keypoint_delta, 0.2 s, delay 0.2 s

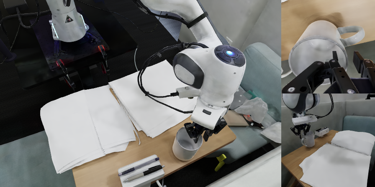R 210 613 276, 3 99 -14, 98 0 17, 33. Camera 717, 0 79 61, 100 0 0

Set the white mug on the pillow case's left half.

R500498501531500506466500495
